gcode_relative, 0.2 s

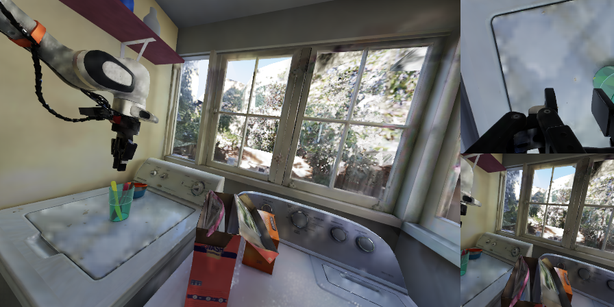R 530 30 273, -7 -2 -100, 15 99 -3, 35. Camera 263 -471 418, 92 37 -8, 38 -91 17

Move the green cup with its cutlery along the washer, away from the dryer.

G91 G1 X30.9 Y22.7 Z-11.9 A-0.1 B-2.0 C0.0 S35.4
